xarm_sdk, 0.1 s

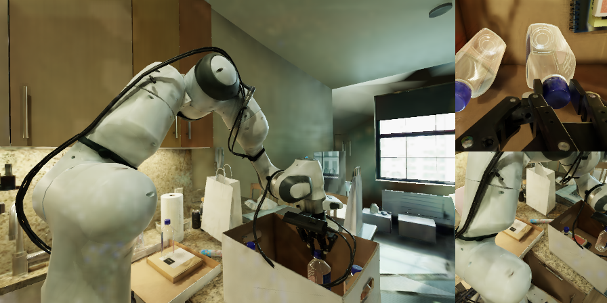R 601 -219 183, 16 -5 -99, 27 96 0, 30. Camera -105 -348 547, 81 59 0, 59 -81 -2
arm.set_servo_cartesian([601.2, -219.5, 182.8, -179.9, 9.9, 164.5])
arm.set_gripper_position(308)

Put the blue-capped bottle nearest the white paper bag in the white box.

arm.set_servo_cartesian([607.6, -227.7, 181.7, -179.9, 12.0, 164.5])
arm.set_gripper_position(551)
